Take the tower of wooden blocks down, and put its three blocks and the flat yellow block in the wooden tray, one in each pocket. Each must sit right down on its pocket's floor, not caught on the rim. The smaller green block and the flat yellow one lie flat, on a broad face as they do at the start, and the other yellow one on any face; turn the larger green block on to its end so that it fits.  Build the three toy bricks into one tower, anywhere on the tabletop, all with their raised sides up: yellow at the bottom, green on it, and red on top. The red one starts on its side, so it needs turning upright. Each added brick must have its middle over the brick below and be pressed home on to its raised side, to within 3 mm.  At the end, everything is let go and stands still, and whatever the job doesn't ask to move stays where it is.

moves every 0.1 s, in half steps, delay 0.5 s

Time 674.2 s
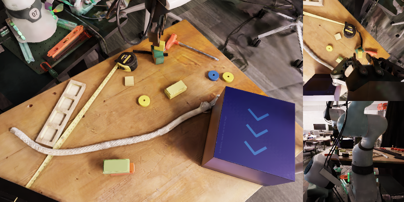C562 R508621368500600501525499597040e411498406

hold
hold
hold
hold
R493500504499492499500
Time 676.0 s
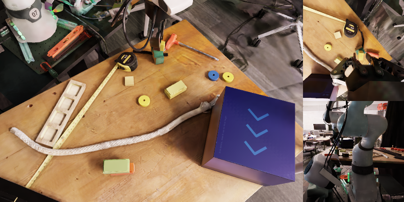C562 R508626368500600500520500598040e413499405

R494496506501498499481
R496496504501500499485
R494478503501500499485
R494460503501502499485
R462456485
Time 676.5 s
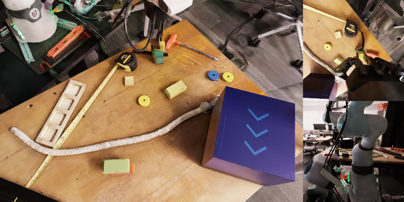C562 R508627368500600499517501598015e413499405

R425458468501504501490
R378478447503508503490
R348494432503510503490
R332506428503510503490
R331510429501510501490
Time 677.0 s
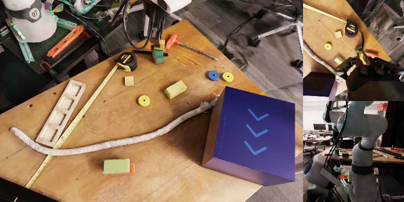C562 R508624368502600499517501599015e410498407

R337512429501510499490
R341512431500508497490
R342514429500508497490
R344514425499508499490
R358514431497508500490
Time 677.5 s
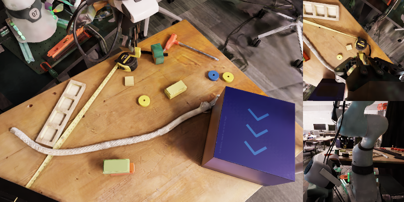C562 R480624354499600500522500598015e397495410

R375514436497506500490
R408520451
R433526462
R462530473
R480534480
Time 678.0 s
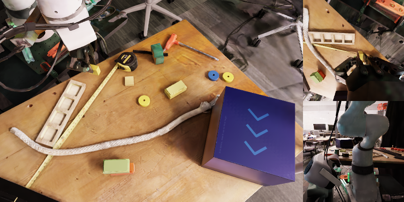C562 R453628343500600502528498596015e388494413

R490532482
R494530480
R496520482
R497512480
R498506482
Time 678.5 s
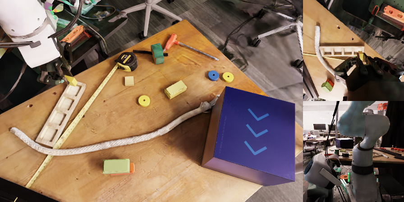C562 R441632338502600501529498596015e386494412

R498504482
R498504482
R498504482
R497502483
R498502484
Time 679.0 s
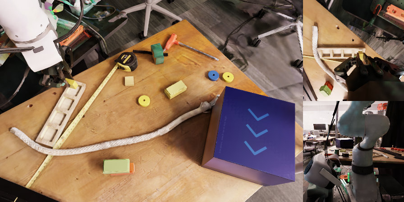C562 R440636338501600501529499596015e388494410

R501500487
R501500493
hold
hold
hold
hold
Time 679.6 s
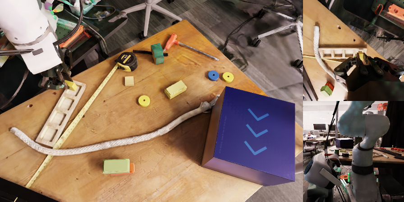C562 R440636336500600500529499596015e389494409

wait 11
R501498507
R506500511
R506500511
R504500510
R501500507
R499500507
R500502506
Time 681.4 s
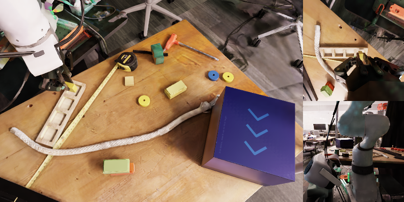C562 R440636336500600501528499596015e389494408

R501504504
R501506501
R503508500
R503510500
R503512497
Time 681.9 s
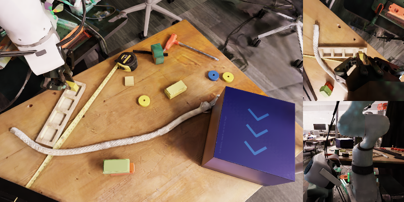C562 R441637337500600501529499596015e389494408

R504514496
R506516494
R507518493
R507518493
R507522490
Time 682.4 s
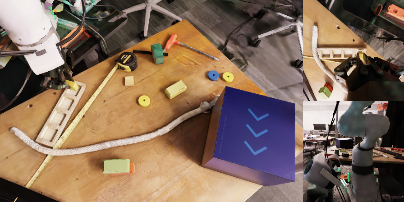C562 R440637338499600501529499596015e389494409

R507524490
R507528490
R507528490
R508526489
R507522490
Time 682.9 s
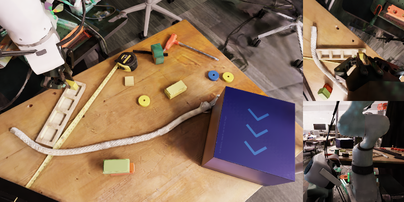C562 R440638338499600502529499596015e389494408

R507520490
R508516489
R508514489
R508512491
R506510494
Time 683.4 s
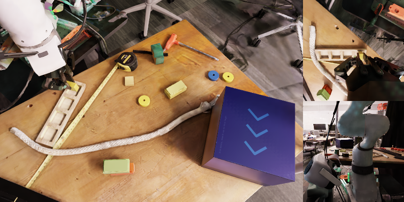C562 R440640338499600501529499596015e391494407

R504504496
R503500494
R501500496
R501500496
hold
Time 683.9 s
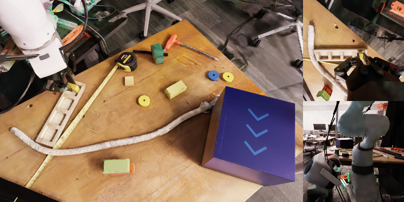C562 R440642338500600501530500595015e392495406

hold
hold
hold
hold
hold
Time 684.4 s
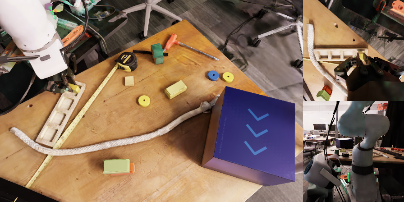C562 R441642337500600500529500596015e393495405

R499500501500502500522
R499500501500502500522
R499500501500502500522
R500500500500502500514
R500480500500502500506
R501462499
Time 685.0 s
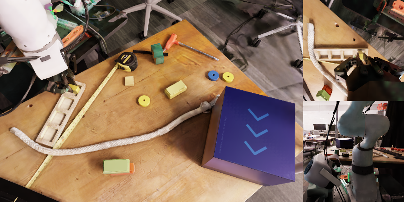C562 R441642337500600500529500596015e393495405

R523438511499496499500
R544416526500490500500
R584418549500478500505
R615426568499470501505
R635442579499466501508
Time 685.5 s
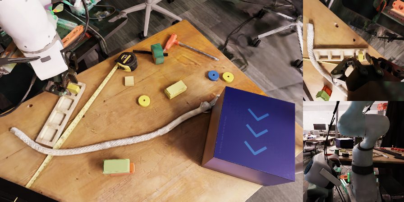C562 R441642336500600501529499596038e393495406

R642454584500466503500
R642460584501466504506
R641466577501466504500
R643470571501466504506
R645474569501466504500
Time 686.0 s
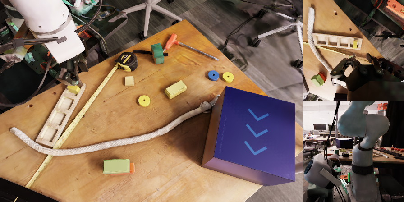C562 R457630343501600500514500599044e391494410

R641478565503466506506
R635480560503466506500
R614496547503472506500
R594512536503476506500
R555526518503484506500
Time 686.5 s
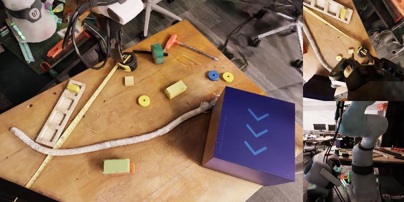C562 R485623359502600499489501599053e397495411

R527534504501490507500
R508524497500496506500
R501512493
R501500493
R501494493
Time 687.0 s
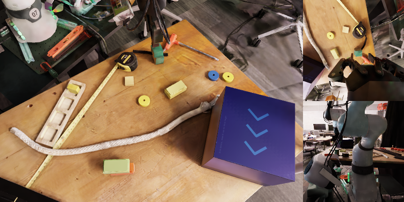C562 R507624370502600500472500596057e409497408

R501492493
R499492493
R499494493
R497496494
R496496496
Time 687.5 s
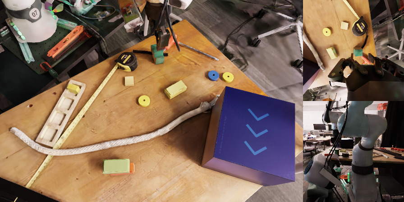C562 R507627370500600501471499596057e413498406

R494496497
R494498497
R496498499
R496498499
R496498499
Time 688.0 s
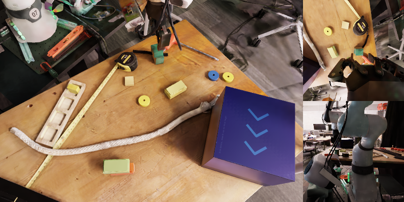C562 R508626370500600500470500595057e413498406

R496498499
R496498499
R494498500
R497498500
hold
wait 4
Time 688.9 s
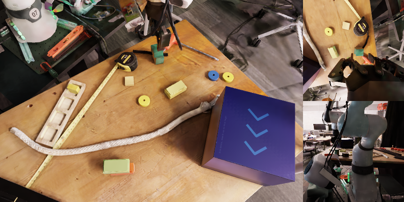C562 R508626369500600500470500595057e413499406

R499514501
R500528503500498500500
R500542503
R503552503
R508552500
R511548500
R513536498
R513526498
R513518498500498494500
R513514498500498494500
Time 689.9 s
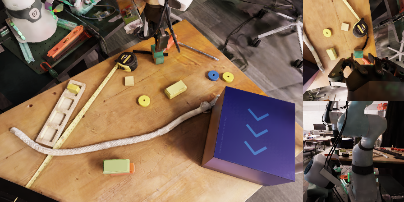C562 R506630370498600500470499595057e414499405

R508512500
R504510501
R503506503
hold
hold
